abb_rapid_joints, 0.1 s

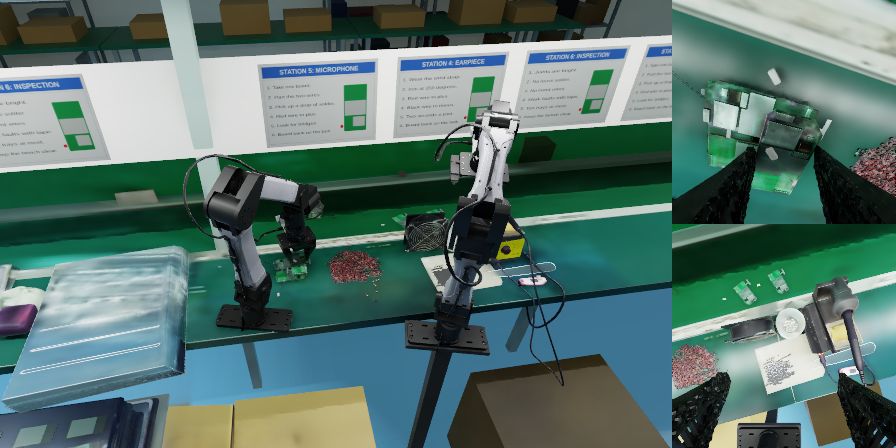R joints -14 77 99 -84 -6 -11, 277 -301 303, 47 0 -88, -2 -100 -1, 94. L joints -22 84 48 -53 0 -54, 210 172 37, 0 0 -100, 53 -85 0, 51. Camera -668 -41 902, 77 9 -63, 11 -99 0
T_ROB_R: MoveAbsJ [-13.9,77.0,98.6,-83.7,-6.2,-11.4], vmax, fine, tool0;
T_ROB_R: g_MoveTo 94.0;
T_ROB_L: MoveAbsJ [-21.5,84.0,47.8,-53.5,-0.2,-53.8], vmax, fine, tool0;
T_ROB_L: g_MoveTo 50.5;

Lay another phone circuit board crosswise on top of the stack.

T_ROB_L: MoveAbsJ [-21.4,84.4,47.4,-52.8,0.0,-53.9], vmax, fine, tool0;
T_ROB_L: g_MoveTo 35.5;
